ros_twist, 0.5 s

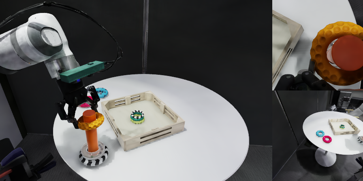R 407 -35 150, 8 -42 -90, -99 -16 -1, 78. Camera 187 -491 533, 61 63 -48, 72 -70 1

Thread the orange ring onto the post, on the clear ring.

twist: {linear: {x: 0.000, y: 0.000, z: -0.089}, angular: {x: 0.00, y: 0.00, z: 0.00}}
gripper: {position: 0.065}
